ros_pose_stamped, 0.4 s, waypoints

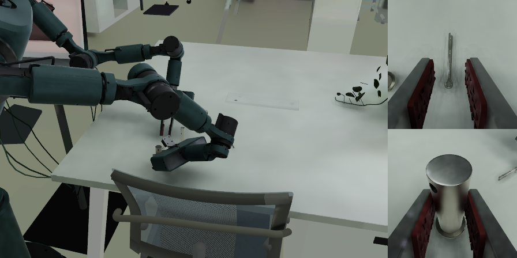R 399 -56 37, -36 79 -50, 91 41 0, 19. L 450 61 36, -31 -53 -79, -87 50 1, 20. Camera 181 -1015 754, 27 80 -54, 95 -32 0
right_pose: {position: {x: 0.3991, y: -0.0562, z: 0.0373}, orientation: {x: -0.470, y: -0.728, z: -0.270, w: 0.419}}
right_gripper: {position: 0.0192}
left_pose: {position: {x: 0.4496, y: 0.0611, z: 0.0364}, orientation: {x: 0.475, y: -0.819, z: 0.160, w: 0.281}}
left_gripper: {position: 0.0197}

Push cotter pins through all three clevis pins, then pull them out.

right_pose: {position: {x: 0.3991, y: -0.0562, z: 0.0373}, orientation: {x: -0.471, y: -0.728, z: -0.269, w: 0.419}}
right_gripper: {position: 0.0000}
left_pose: {position: {x: 0.4514, y: 0.0622, z: 0.0285}, orientation: {x: 0.468, y: -0.822, z: 0.157, w: 0.284}}
left_gripper: {position: 0.0148}
